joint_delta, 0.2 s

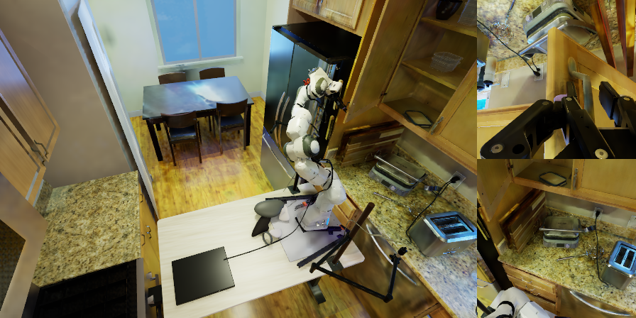R joints -16 -52 53 -99 0 91 59, 259 366 593, 65 -30 -69, 42 91 1, 27. Camera -834 -745 1411, 23 70 -67, 95 -31 0

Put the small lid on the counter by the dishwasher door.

R504499495497500501491501
